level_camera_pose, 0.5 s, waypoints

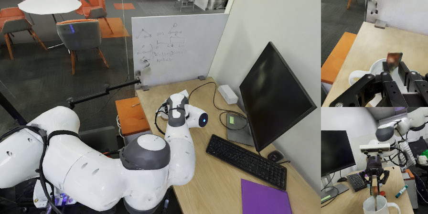R 106 740 713, -40 51 76, 84 -13 53, 22. Camera 892, 6 74 68, 100 -8 0
R527685428460551576584487553022

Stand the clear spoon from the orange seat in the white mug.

R527685428460551576584486553048
